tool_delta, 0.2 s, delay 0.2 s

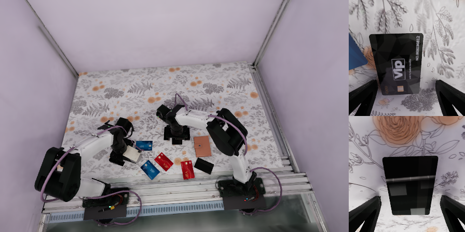R -5 899 378, 0 100 -1, 100 0 -2, 80. L -260 897 288, -1 100 -4, -32 -4 -95, 80. Camera 912, -2 87 50, 100 2 0

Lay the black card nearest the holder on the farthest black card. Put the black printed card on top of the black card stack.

R499501502500500500501 L499490489504500498499
